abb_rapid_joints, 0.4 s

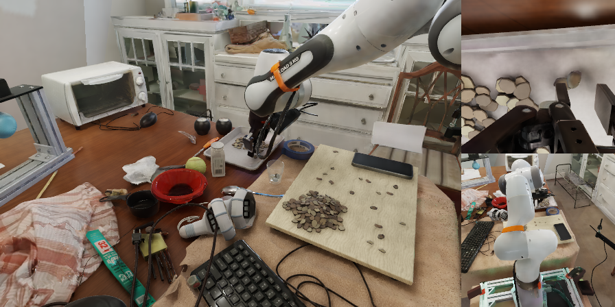R joints 0 53 -18 -81 21 142 -21, 743 -194 29, 17 -5 -98, 9 99 -4, 27. Camera 382 535 501, 46 -73 -51, -85 -53 0
MoveAbsJ [-0.1,52.9,-18.4,-81.3,21.2,141.7,-20.7], vmax, fine, tool0;
g_MoveTo 27.1;

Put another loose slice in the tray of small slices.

MoveAbsJ [0.0,52.8,-18.5,-80.9,21.1,140.5,-20.3], vmax, fine, tool0;
g_MoveTo 27.4;
